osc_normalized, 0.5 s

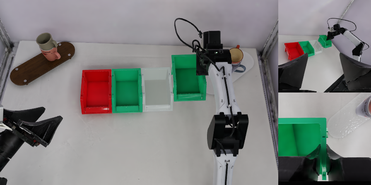R 546 -273 150, 54 4 -84, 6 -100 -1, 10. L 204 203 413, 85 -51 14, -51 -72 47, 83. Camera -179 -64 1196, 51 2 -86, 5 -100 0

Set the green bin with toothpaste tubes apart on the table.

[-0.324, 0.261, 0.066, 0.014, 0.017, 0.050, 1.00, 0.000, 0.000, 0.000, 0.000, 0.000, 0.000, -1.00]
